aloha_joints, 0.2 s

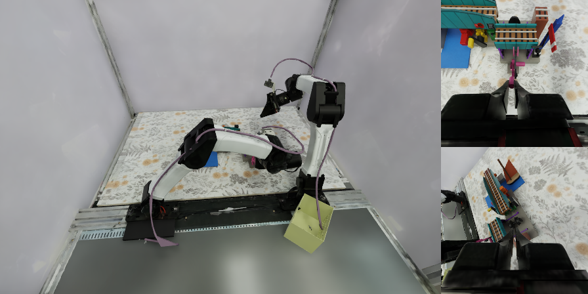R joints -6 112 97 -62 -59 -47, 400 -204 182, 20 85 -49, 81 -42 -40, 4. L joints -85 131 110 -64 -59 -83, 167 -143 102, 86 2 -51, 1 -100 -1, 13. Camera -381 67 707, 73 -6 -69, -8 -100 0
[-1.492, 2.290, 1.925, -1.108, -1.026, -1.444, 0.15, -0.097, 1.960, 1.695, -1.086, -1.030, -0.824, 0.05]

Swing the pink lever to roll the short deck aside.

[-1.501, 2.300, 1.924, -1.114, -1.031, -1.452, 0.12, -0.097, 1.960, 1.695, -1.086, -1.030, -0.824, 0.04]
